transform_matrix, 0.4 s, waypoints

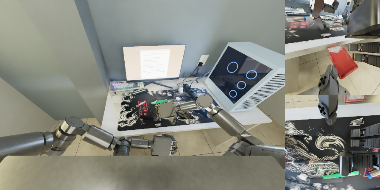R 431 -176 39, 5 -29 -96, -55 -81 22, 59, tips -60 -58 142, -74 -125 141, -51 -145 140, -5 -90 65. L 277 -144 -1, 51 8 -85, 29 -95 9, 54, tips -57 78 132, -71 150 129, -38 151 126, -11 105 33. Base. Camera 57 -1 696, 69 -1 -72, 0 -100 1
right matrix: 0.833 -0.551 0.046 0.431 -0.517 -0.806 -0.288 -0.176 0.196 0.216 -0.956 0.039; gripper: 0.059; thumb: -0.060 -0.058 0.142; index: -0.074 -0.125 0.141; middle: -0.051 -0.145 0.140; ring: -0.005 -0.090 0.065
left matrix: 0.806 0.295 0.514 0.277 0.299 -0.951 0.076 -0.144 0.511 0.093 -0.854 -0.001; gripper: 0.054; thumb: -0.057 0.078 0.132; index: -0.071 0.150 0.129; middle: -0.038 0.151 0.126; ring: -0.011 0.105 0.033
base: 0.000 0.000 0.000

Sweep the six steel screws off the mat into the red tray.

right matrix: 0.833 -0.552 0.046 0.432 -0.518 -0.805 -0.288 -0.176 0.196 0.216 -0.956 0.039; gripper: 0.061
left matrix: 0.806 0.295 0.514 0.277 0.299 -0.951 0.077 -0.144 0.511 0.092 -0.854 -0.006; gripper: 0.052; thumb: -0.057 0.077 0.133; ring: -0.011 0.105 0.032
